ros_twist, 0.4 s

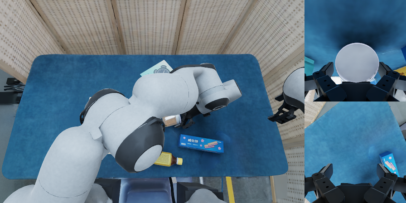R 375 -451 278, 1 0 -100, -87 49 0, 85. L 392 -109 39, -20 67 -71, -96 -29 0, 85. Camera 154 5 838, 37 0 -93, 5 -100 2

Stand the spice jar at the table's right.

right_twist: {linear: {x: 0.000, y: 0.000, z: 0.000}, angular: {x: 0.00, y: 0.00, z: 0.00}}
right_gripper: {position: 0.085}
left_twist: {linear: {x: 0.001, y: 0.001, z: -0.001}, angular: {x: 0.00, y: 0.00, z: 0.00}}
left_gripper: {position: 0.045}
